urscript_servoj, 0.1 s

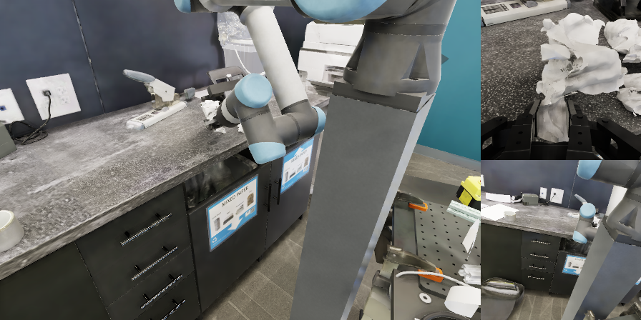R joints -193 0 129 -272 -97 0, 444 5 86, 74 -29 -60, -32 -95 7, 25. Camera -123 526 422, 57 -63 -52, -74 -67 0
servoj([-3.3712, 0.0067, 2.2574, -4.7510, -1.6891, 0.0023])
rq_move(180)

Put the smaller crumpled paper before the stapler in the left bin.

servoj([-3.3278, 0.0035, 2.2606, -4.7453, -1.7612, 0.0517])
rq_move(255)
